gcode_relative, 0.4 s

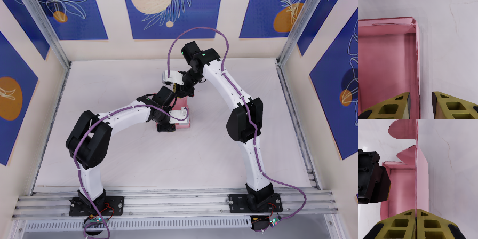R 409 -2 171, 0 55 -84, 100 5 4, 1. L 325 14 59, 19 -35 -92, -98 -5 -19, 24. Camera -179 -11 955, 51 -1 -86, -2 -100 0

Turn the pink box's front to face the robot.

T1 G91 G1 X0.0 Y0.0 Z0.0 A0.0 B0.0 C0.0 S0.0
T2 G91 G1 X2.7 Y-4.7 Z-11.6 A-1.6 B1.9 C-1.0 S23.9
